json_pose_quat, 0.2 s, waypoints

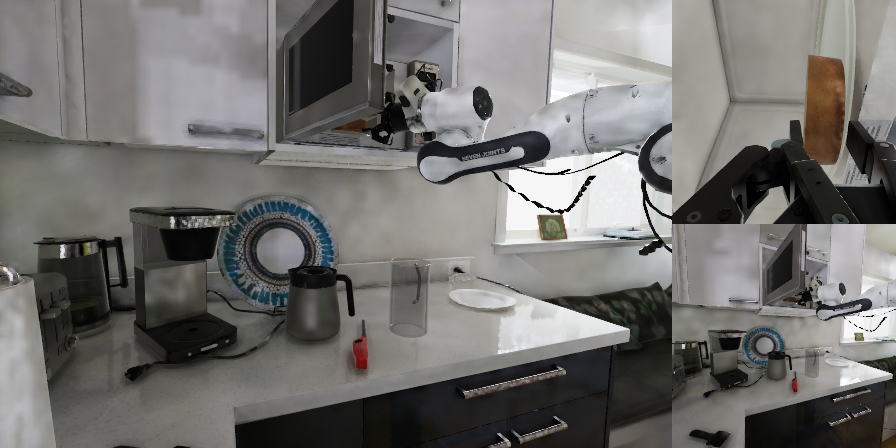R 807 282 592, 95 32 5, 5 1 -100, 39. Camera -58 701 376, 93 -35 -8, -35 -94 1
{"arm": {"position": [0.807, 0.282, 0.592], "rotation": [0.588, -0.560, 0.402, -0.423], "gripper": 0.039}}

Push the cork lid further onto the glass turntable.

{"arm": {"position": [0.807, 0.283, 0.593], "rotation": [0.594, -0.561, 0.398, -0.418], "gripper": 0.000}}
